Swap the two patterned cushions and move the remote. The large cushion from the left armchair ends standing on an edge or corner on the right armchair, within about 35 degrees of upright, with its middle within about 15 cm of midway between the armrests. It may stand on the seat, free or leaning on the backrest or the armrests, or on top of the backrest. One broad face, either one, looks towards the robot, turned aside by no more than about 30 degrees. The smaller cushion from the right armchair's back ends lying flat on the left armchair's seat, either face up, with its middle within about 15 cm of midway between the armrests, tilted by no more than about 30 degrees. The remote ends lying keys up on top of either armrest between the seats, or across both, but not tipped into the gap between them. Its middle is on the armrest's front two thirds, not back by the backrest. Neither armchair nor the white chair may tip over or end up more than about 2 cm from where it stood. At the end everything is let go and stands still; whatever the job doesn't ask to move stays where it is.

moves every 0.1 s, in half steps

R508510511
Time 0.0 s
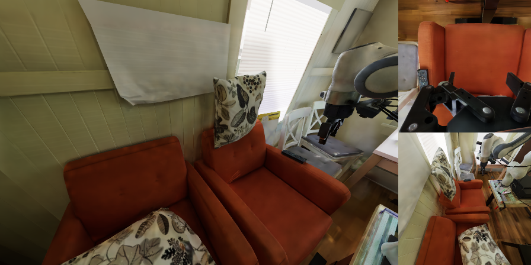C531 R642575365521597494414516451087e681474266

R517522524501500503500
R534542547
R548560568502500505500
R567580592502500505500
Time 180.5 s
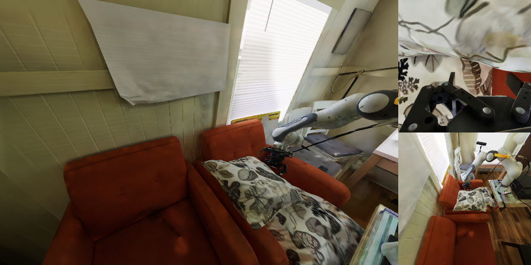C531 R630674398467576443447535577087e675534359

R472494497512496502500
R476496494508496502500
R474494493508496502500
R473494495510496503500
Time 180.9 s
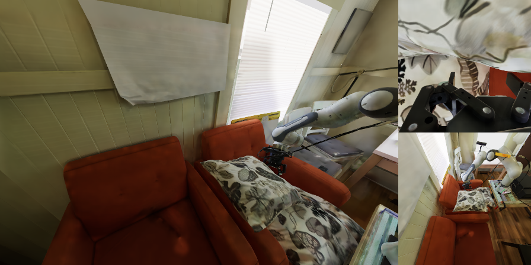C531 R628674398467577446446532578087e675531358

R472494497512496502500
R475494496510496503500
R476494494508496502500
R473492495510496503500
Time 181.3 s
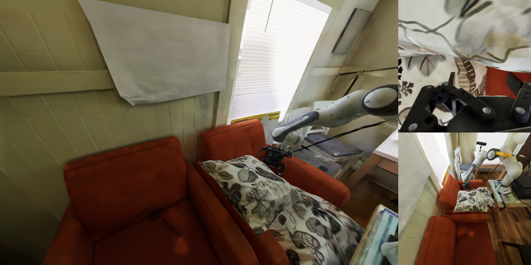C531 R626673398467579448445528579087e675529358

R471494496510496503500
R473494495510496503500
R473492495510496503500
R471492494510496503500
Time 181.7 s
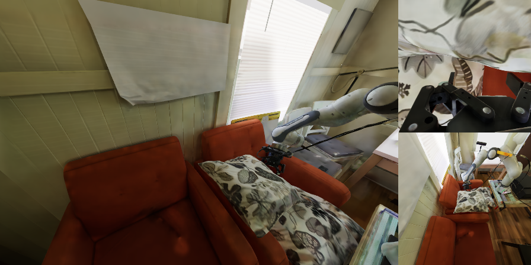C531 R624672398467581451444525579087e674527357

R471490494511496501500
R474492493508496502500
R473490491508498502500
R473490491509498500500
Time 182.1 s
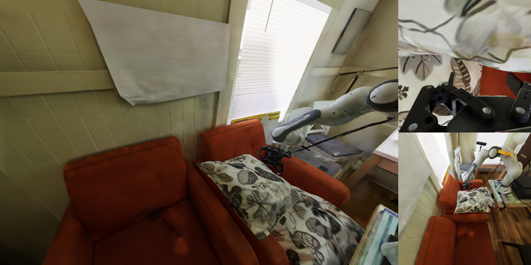C531 R622671398467582454443522579087e674525356

R472490490511498501500
R473490491509498500500
R472490490509498500500
R472488490509498500500
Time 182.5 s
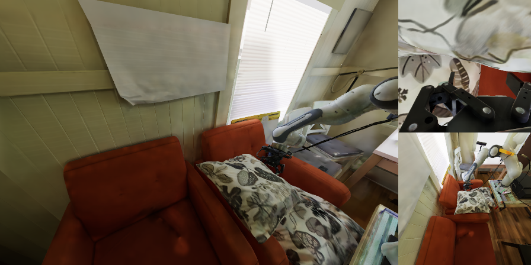C531 R621669397467584456443519580087e674522355

R473488488509500500500
R474490489508500502500
R475488487507500499500
R475488487507498499500
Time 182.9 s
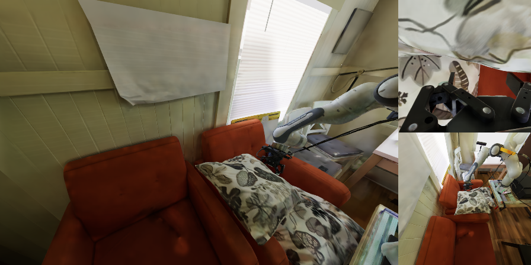C531 R619668396467585459444517581087e673520354

R473486486509498500500
R475490487507500499500
R473488486507500499500
R474488484507500499500
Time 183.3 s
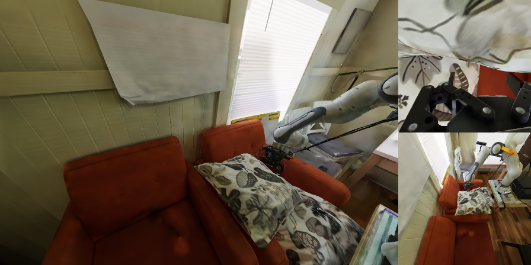C531 R618666395467586462444515581087e673517353

R474486484507500499500
R476488485507500499500
R476488485507500499500
R474488484507500499500
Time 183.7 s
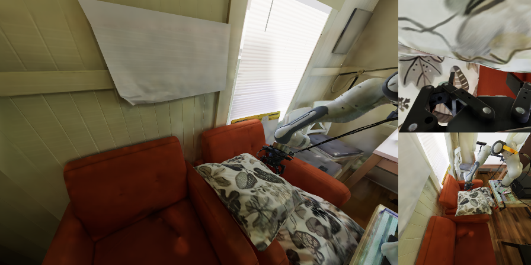C531 R617665394467587464445513582087e673514351

R474486484507500499500
R473488486
R474488484505502498500
R473486486505502498500
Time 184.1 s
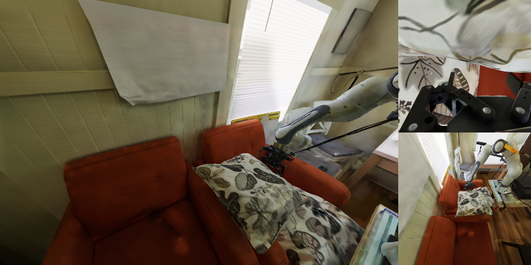C531 R616664392467588466445511583087e672513350

R473486483508502497500
R473488486505502498500
R474486484505502498500
R473486483505502498500
